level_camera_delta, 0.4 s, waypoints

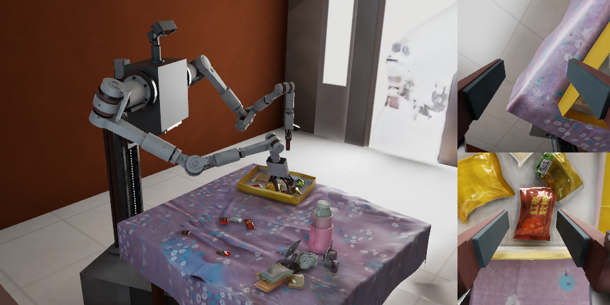R 249 839 1799, 24 91 35, 87 -4 -49, 52. L 306 742 2115, 0 100 1, -12 1 -99, 67. Camera 884, 0 34 94, 100 0 0

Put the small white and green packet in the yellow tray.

R443457442497539512501 L500500500500500500501
